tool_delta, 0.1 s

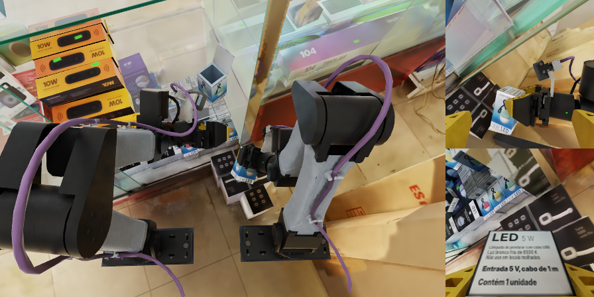R 102 738 246, -33 83 44, 90 41 -11, 60. L -13 594 274, 79 53 32, 62 -67 -41, 86. Camera 1116, 1 94 35, 100 -1 0

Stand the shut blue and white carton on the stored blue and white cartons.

R523471515491527500497 L554469465515506494501
